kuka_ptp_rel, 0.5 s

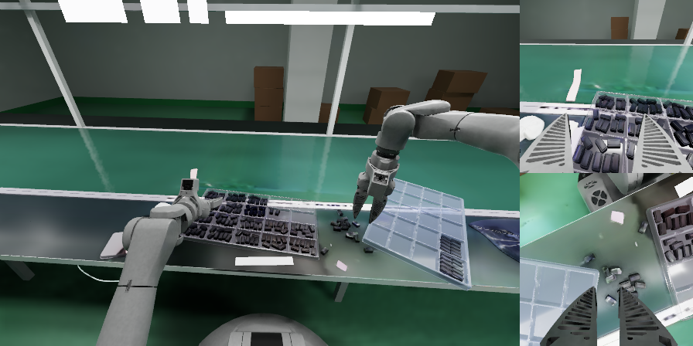R joints 14 -49 -92 -60 -9 51 78, 422 -331 96, 0 0 -100, 46 89 0, 39. L joints 73 1 0 -121 0 58 1, 510 241 86, 87 2 -49, 1 -100 -2, 119. Base. Camera -119 24 600, 85 1 -53, 2 -100 1

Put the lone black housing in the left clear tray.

R: GRIP(39.4)
SET_base({forward 24.0, left 6.1, turn_left 0.00})
